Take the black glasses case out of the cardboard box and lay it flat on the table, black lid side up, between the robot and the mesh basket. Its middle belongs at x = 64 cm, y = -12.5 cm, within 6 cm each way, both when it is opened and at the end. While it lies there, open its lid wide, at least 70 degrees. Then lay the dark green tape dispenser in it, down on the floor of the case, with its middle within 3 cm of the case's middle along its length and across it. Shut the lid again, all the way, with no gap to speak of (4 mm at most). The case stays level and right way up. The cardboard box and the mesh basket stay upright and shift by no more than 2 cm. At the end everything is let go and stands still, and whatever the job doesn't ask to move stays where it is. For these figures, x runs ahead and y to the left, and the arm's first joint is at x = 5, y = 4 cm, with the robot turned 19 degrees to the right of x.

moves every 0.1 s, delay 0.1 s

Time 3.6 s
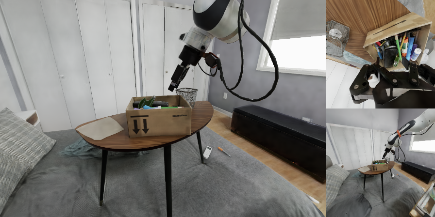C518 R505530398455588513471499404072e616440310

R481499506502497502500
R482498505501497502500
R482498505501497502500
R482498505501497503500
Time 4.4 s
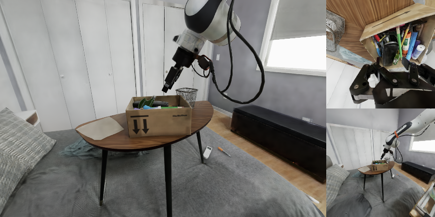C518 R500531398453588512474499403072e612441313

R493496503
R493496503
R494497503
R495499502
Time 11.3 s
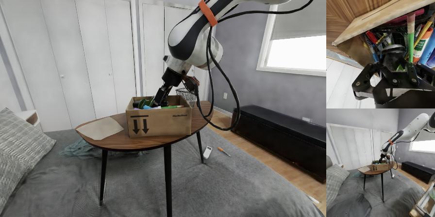C518 R489548400452587513473500404058e600448320

R502500500500500500460
R502500500500500500460
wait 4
R505497500500499500490
R509493500500498500490
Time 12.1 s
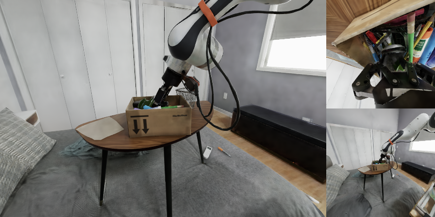C518 R489548400452587513474500404058e600448320

R513489501500496500490
R518486502499494499490
R521481501499493499490
R522476501498493500490
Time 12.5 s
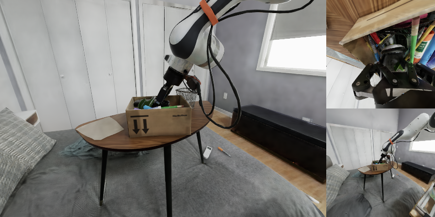C518 R492547401452587512478501402058e602447320

R521468501498492500490
R520463502498492500490
R522459504498491500490
R524458506498491500490
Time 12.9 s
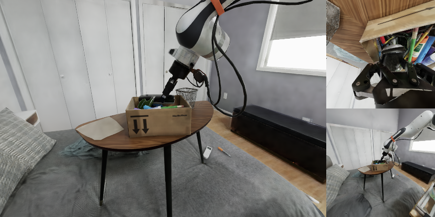C518 R497539404451587509485501401058e607445319

R533468508498492500490
R541478509499492500490
R543487508498493500490
R547493506498494499490
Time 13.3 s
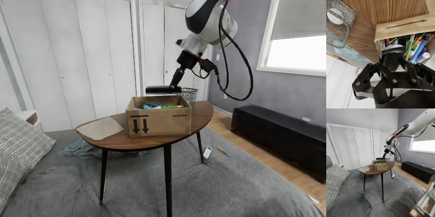C518 R507532408450586505492501400058e612443318

R549496504498494499490
R549496502498494499490
R550495502498494500490
R551493502498494500490
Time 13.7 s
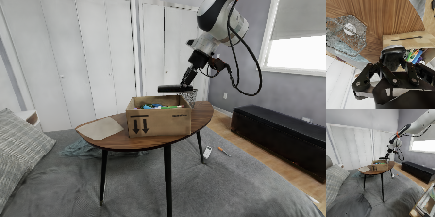C518 R520533413451587502498501400058e616442317

R550493502499494500490
R551493502499494500490
R550493502498494500490
R549493501498494501490
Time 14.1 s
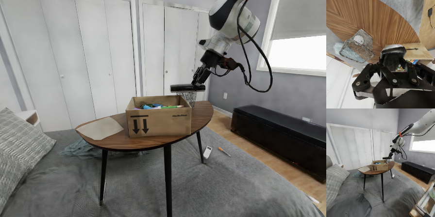C518 R536533417451587499504501400058e621440317

R548498502498494501490
R548503502498493501490
R537504499498494500490
R528516497498494500490
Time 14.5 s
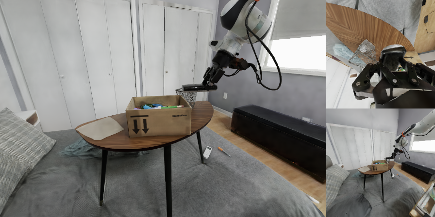C518 R549535420451587496510501400058e624440317

R519527496498494500490
R512527495498495500490
R507535497498495500490
R504536500499496500490
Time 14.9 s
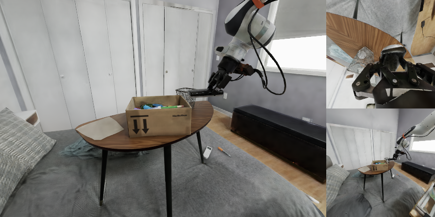C518 R553542419451587493515500401058e623441319

R502535501500497500490
R501529502
R500524502
R500518502
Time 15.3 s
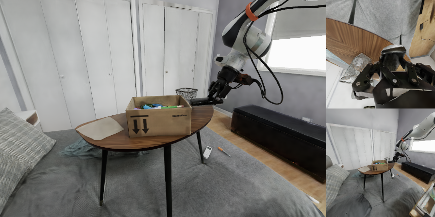C518 R554553418451587491518500402058e621443323

R499514502
R499512501
R499510501
R499509500
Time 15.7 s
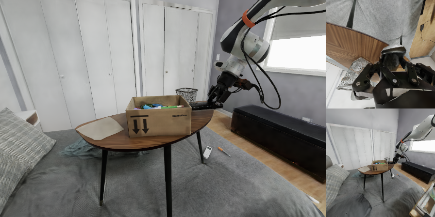C518 R554558419451587491518500402058e619444325

R499508500
R499508501
R499507501
R499504501
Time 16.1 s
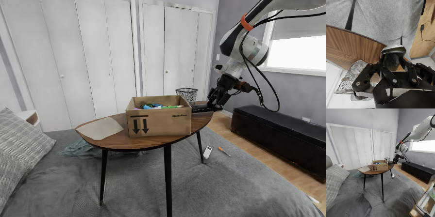C518 R554560419451587491518500402058e619444326

R499502501
hold
R499498501
R499498501
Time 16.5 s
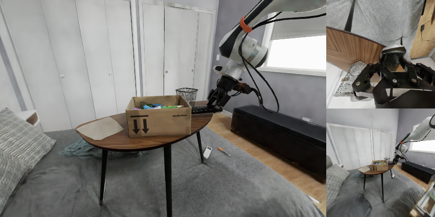C518 R554561419451587491518500402058e618444327

R499498501
R499498500
hold
hold
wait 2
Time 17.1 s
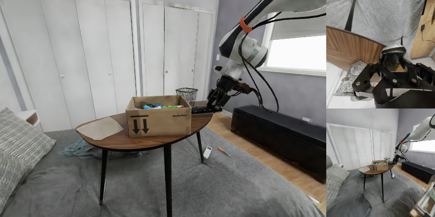C518 R553561419451587492517500402058e618444327

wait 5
R500501500
R500505500
R500508500
R500511500
R501514500
R501516500
R501517500
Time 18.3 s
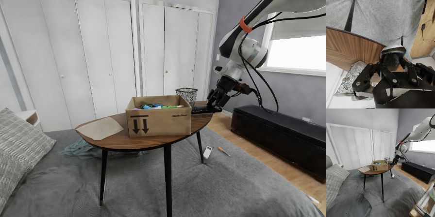C518 R553562419451587492516500401058e618445327

R501518501
R501515501
R501512501
R501510501
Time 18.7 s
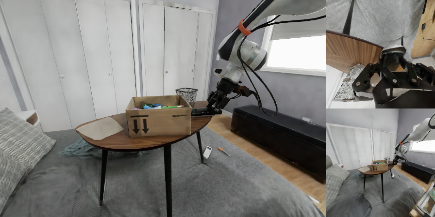C518 R553564419451587492516500401058e618445328

R501510501
R501510501
R500500500500500500490
hold
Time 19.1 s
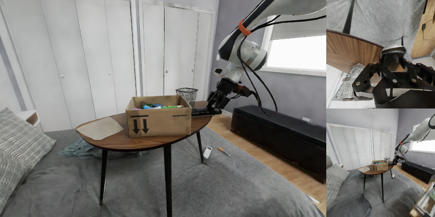C518 R553564419450586492516500401058e618445328

hold
hold
R500500500500500500515
R500500500500500500515
R500500500500500500515
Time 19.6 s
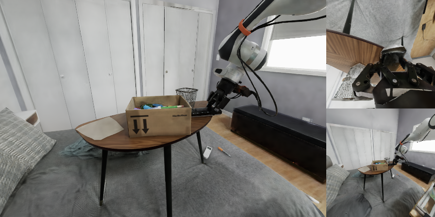C518 R553564419450586492516500401065e618445328

R500500500500500500508
hold
hold
hold
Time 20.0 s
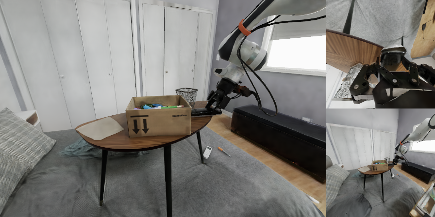C518 R553564419450586492516500401073e618445328

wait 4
R498499500501500492500
R495498499502500485500
R493497499503500478500
R488494499504500475500
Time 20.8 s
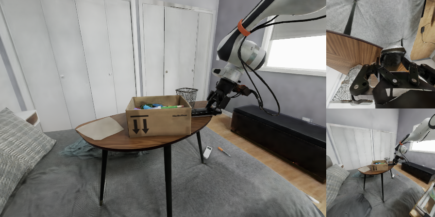C518 R552564418462592493517500402073e616445327

R489493500505500475500
R492493502505500475500
R498495505503501481500
R500496505502502480500
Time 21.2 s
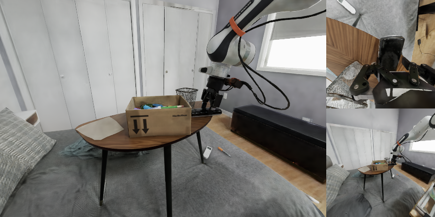C518 R548562417481598498519501402073e613445325

R502497506502502478500
R503498506502502481500
R501499506501501487500
R503500506500502492500
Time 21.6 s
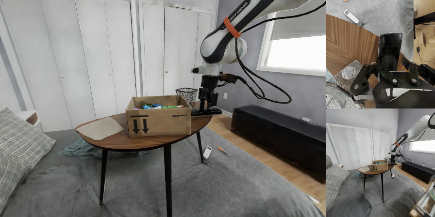C518 R547562416495600500519501402073e610446325

R507500507500502494500
R509499507500502494500
R508498505500501495500
R504498503500501496500
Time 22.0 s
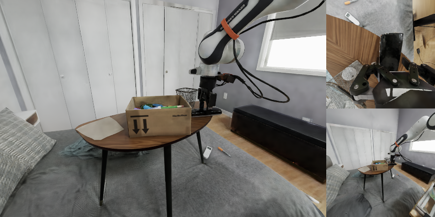C518 R548562418498600500518501402073e608447326

R501499501
hold
hold
hold
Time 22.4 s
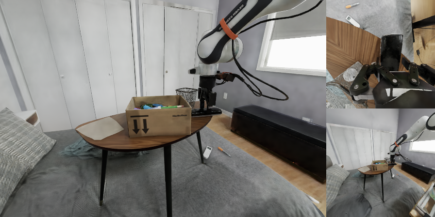C518 R548562418500600500518500402073e608447326

hold
hold
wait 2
R500499500500500500460
R500499500500500500460
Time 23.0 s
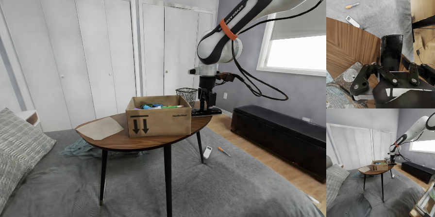C518 R549562418500600500517500402064e607447326

R500499500500500500460
R500499500500500500460
R500499500500500500460
R500499500500500500460
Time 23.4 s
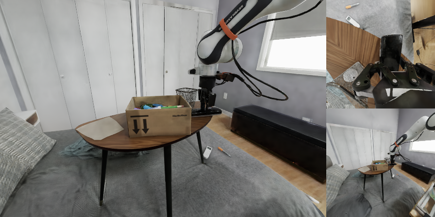C518 R549562418500600500517500402056e607447326

R500499500500500500460
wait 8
R500498499503500501490
R500496499506500501490
R500494498512500502490
R500494496516500504490
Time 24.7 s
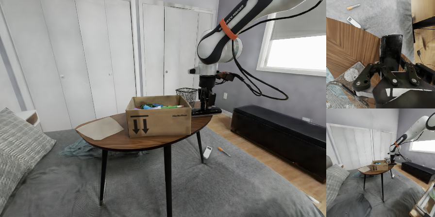C518 R548561420501600506517506402056e609446324

R501494491519500505490
R503493488521499506490
R504492486523499506490
R504492484524499506490
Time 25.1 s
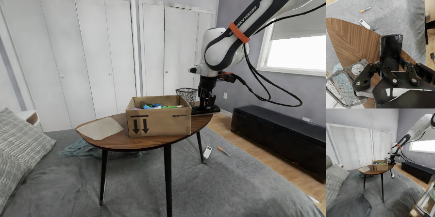C518 R548559421499596528518528406056e612443319

R504492482525499507490
R503493481524499508490
R502494480523499509490
R501495480519499508490
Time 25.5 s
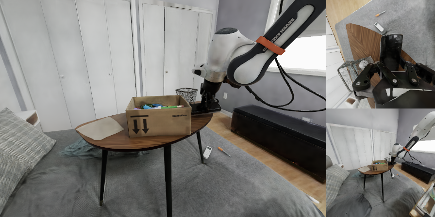C518 R549557420497586551517551415056e616441315

R499496482515499508490
R498496482515498508490
R497496483517498508490
R497497482520498508490
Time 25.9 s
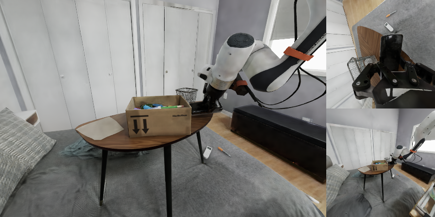C518 R549555418491572569515570430056e619440313

R499498481521499507490
R499498481522499506490
R499498479522499506490
R500499478522499506490
